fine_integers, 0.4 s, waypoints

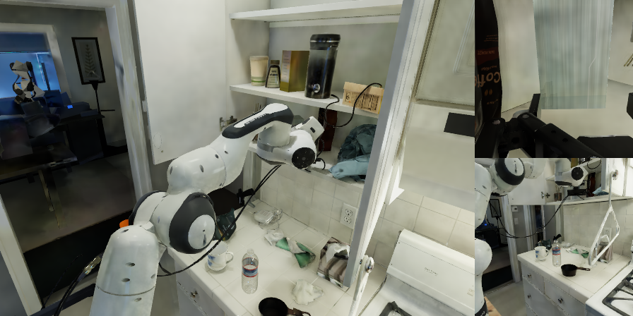R 869 115 591, 82 57 1, -57 82 2, 88. Camera -82 -394 895, 70 59 -39, 64 -77 0
86942,11539,59141,-4547,15154,4860,8818

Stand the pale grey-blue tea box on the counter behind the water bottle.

90226,12526,58903,-4529,15236,4476,8860
